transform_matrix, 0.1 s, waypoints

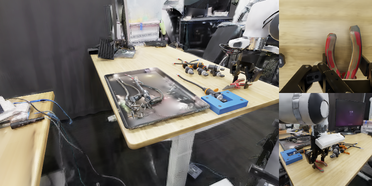R 390 -261 15, 0 0 -100, -94 34 0, 58. Camera 206 534 346, 66 -58 -48, -67 -74 -3
matrix: -0.343 -0.939 0.001 0.390 -0.939 0.343 0.001 -0.261 -0.001 0.000 -1.000 0.015; gripper: 0.058

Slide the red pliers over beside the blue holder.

matrix: -0.349 -0.937 0.000 0.393 -0.937 0.349 0.000 -0.261 0.000 0.000 -1.000 0.012; gripper: 0.018
